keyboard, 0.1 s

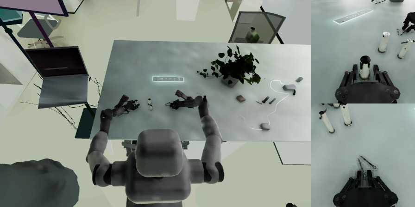R 161 1138 745, -75 60 28, 35 0 94, 14. L -126 1123 748, 72 31 62, 65 -1 -76, 38. Camera 1151, 2 83 55, 100 -3 0

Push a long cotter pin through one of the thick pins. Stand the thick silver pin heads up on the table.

R> f1 x1 L> a1
